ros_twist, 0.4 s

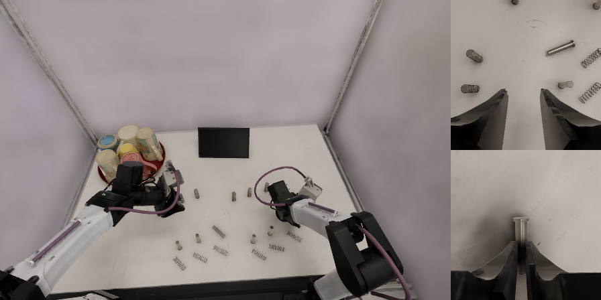R 283 -311 19, 41 -55 -73, -78 -63 4, 10. L 287 101 167, 28 -78 -56, -94 -35 2, 36. Camera -105 -46 859, 66 -1 -75, -5 -100 -3

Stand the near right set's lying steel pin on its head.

right_twist: {linear: {x: 0.001, y: 0.001, z: 0.000}, angular: {x: -0.01, y: 0.00, z: 0.01}}
right_gripper: {position: 0.000}
left_twist: {linear: {x: 0.000, y: 0.000, z: 0.000}, angular: {x: 0.00, y: 0.00, z: 0.00}}
left_gripper: {position: 0.037}
